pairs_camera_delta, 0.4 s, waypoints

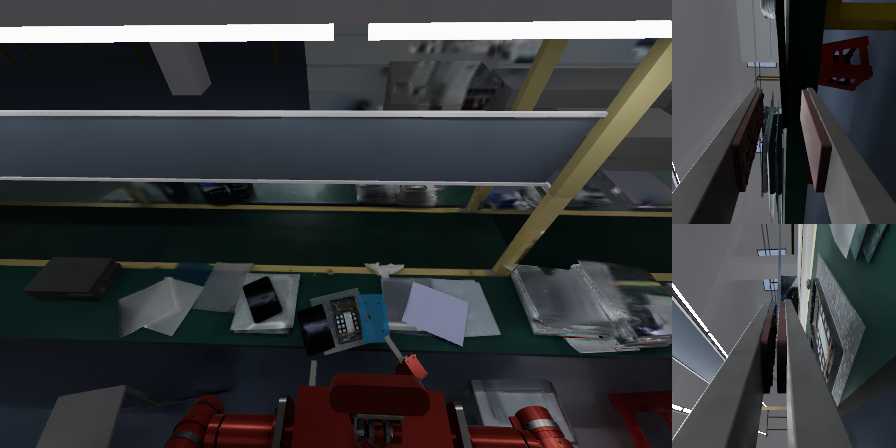R 198 445 1044, -50 -66 56, -4 66 75, 1. L -84 542 1043, 5 -73 68, 1 69 73, 22. Camera 1137, -2 -68 -74

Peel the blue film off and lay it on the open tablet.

R: position x=-84 y=+11 z=+12 rotation rx=-0.6 ry=-3.9 rz=-8.9 grip=-1 | L: position x=+0 y=+0 z=+0 grip=-1
